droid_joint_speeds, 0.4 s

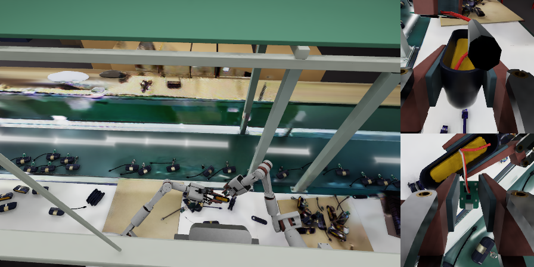R joints 141 -90 -108 -100 47 127 -93, 409 -74 182, 11 39 -91, 59 71 37, 18. L joints -101 -83 129 -112 -67 68 50, 392 -45 139, -8 -94 -34, -100 9 -1, 28. Camera -102 39 1289, 65 4 -76, 6 -100 0

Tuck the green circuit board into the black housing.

[-0.17, -0.05, 0.18, -0.13, -0.08, -0.01, 0.23, 0.85, 0.00, 0.00, 0.00, 0.00, 0.00, 0.00, 0.00, 1.00]
